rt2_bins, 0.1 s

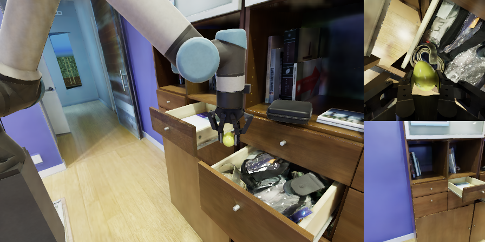R 587 -244 318, 0 1 -100, 46 -89 -1, 35. Camera 201 -578 587, 51 78 -37, 82 -57 -9

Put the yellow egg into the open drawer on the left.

0 132 146 132 127 124 121 255
